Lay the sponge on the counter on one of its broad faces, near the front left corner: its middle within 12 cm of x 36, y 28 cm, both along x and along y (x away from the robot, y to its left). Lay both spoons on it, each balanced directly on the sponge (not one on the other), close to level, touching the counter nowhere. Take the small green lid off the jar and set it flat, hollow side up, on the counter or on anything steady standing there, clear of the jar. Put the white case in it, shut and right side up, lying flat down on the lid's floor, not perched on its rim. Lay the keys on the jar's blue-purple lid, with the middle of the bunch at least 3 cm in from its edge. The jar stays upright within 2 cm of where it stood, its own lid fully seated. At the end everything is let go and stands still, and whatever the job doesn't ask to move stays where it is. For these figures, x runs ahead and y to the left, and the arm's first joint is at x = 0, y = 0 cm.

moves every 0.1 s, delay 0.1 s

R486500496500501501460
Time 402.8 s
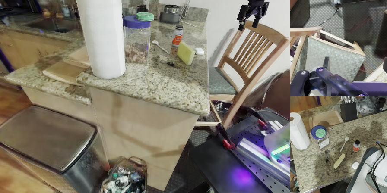C542 R626547433512599493408508461087e640455323

R471500491501501501460
R468500490501502501460
R460500487502503502468
R457499485502504503477
R454499484502504504487
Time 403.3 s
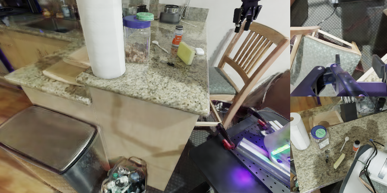C542 R617548431513599493408509461051e639455323

R452498483503504504500
R451498483503504504500
R451498483503505504500
R451498483503505504500
R452498483503505504500
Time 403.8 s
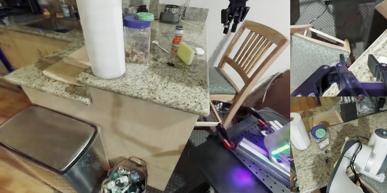C542 R599548426510599494407507464042e638455321

R452499483503505504500
R452499483503505505500
R452499483503505505500
R452499484502504504500
R452499484502504504500
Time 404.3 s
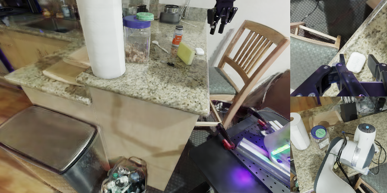C542 R583548421507600496406505467042e636455321

R451499485502505504500
R451500487502505504500
R463500492501504503500
R466500494500504503500
R468499496500504503500
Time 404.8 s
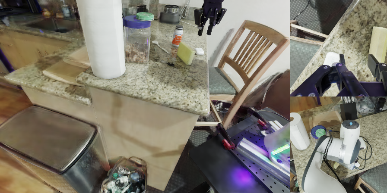C542 R566549413504600499405503469042e634455320

R468498497500504503500
R469497497500503503500
R473497498500503503500
R476497499500503503500
R480497500500503502500
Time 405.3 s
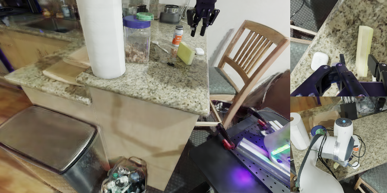C542 R558549411502600500404502471042e632455322

R481497500500503502500
R482497500500502502500
R482497500500502502500
R482497500500502502500
R485497501500503502500
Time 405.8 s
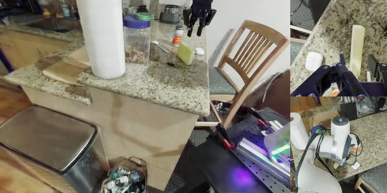C542 R555549410502600500404502472042e631455322

R488497502500502502500
R490497502
R491497502
R491497502
R491497502
R493498502
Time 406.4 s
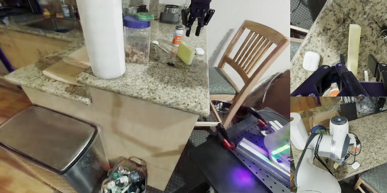C542 R553549410501600501404501472042e631455323

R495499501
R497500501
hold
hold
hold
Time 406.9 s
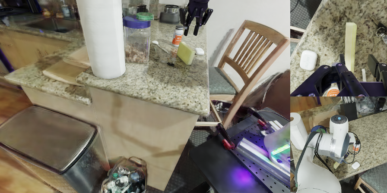C542 R551548410500600500404500473042e630455324

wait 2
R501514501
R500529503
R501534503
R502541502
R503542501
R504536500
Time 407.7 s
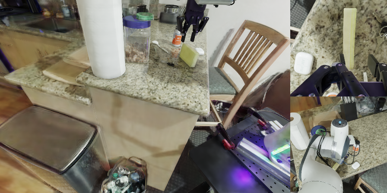C542 R550556412500600500404500474042e628456327

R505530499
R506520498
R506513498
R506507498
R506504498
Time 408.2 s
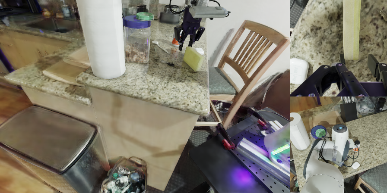C542 R549566412499600499404499474042e625457330

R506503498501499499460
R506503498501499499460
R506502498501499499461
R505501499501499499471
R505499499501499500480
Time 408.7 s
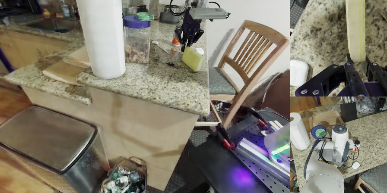C542 R550567412500600499403499474020e625457330

R504498500501499500490
R503497500
R503497500
R502498501
hold
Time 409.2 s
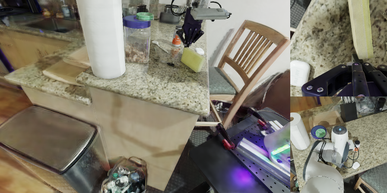C542 R550567411500600500404500473000e626456329

hold
hold
hold
R499489500
R499478500
R499462500
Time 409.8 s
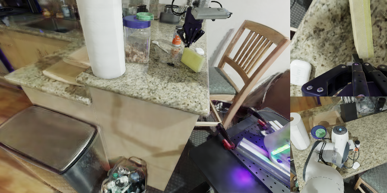C542 R551566412499600501404500473000e627456328

R500450499
R500458499
R500472499
R500487498497500499500
R499496498497500498500
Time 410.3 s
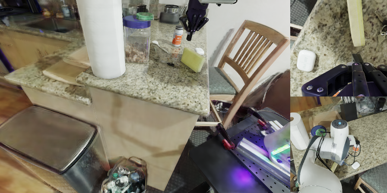C542 R551554412498600503404499473000e630455324

R499498499497500498500
R498498500
R497499501
R497500502
R497501501
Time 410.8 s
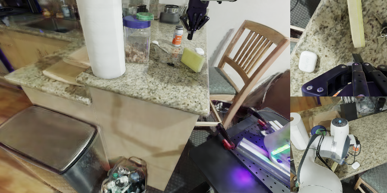C542 R551553411500600501404500473000e629455325

R498501500
hold
hold
hold
hold
R500499499500500501540
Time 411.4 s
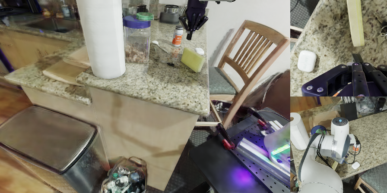C542 R551553412500600500404500473000e629456326

R500499499500500501540
R500499499500500501539
R500499499500500501530
R500499499500500501521
R500499499500500501512
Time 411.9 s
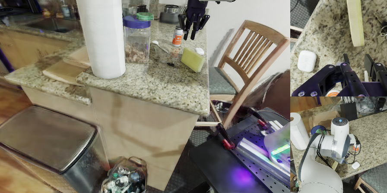C542 R551553412500600500404500473035e629456326

hold
hold
hold
hold
hold
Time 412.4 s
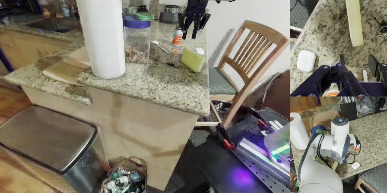C542 R550553412500600500404500473042e629456325

R501502499
R501502499
R501502499
R505503485500496500500
R508503471500491500500
R508502469500491500500
R509505462501489500500
R510509459502488500500
R508511463502489501500
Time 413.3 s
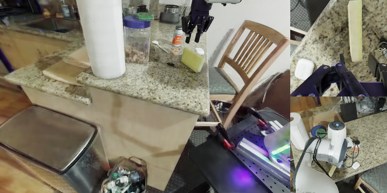C542 R553554405500600498406500465042e632455321

R505518474502492501500
R502525486502495501500
R500526495502498501500
R498525499
R496519501
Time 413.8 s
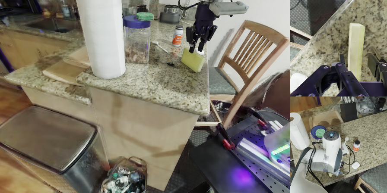C542 R556561395501600499410500456042e636455315

R494515502
R493512503
R493510503
R493508503
R493506502
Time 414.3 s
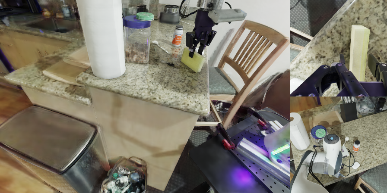C542 R557565394500600499410500457042e635455316

R493504502501499501460
R493504502501499501460
R494503502501499500461
R496503501500500500471
R498502501500500500480
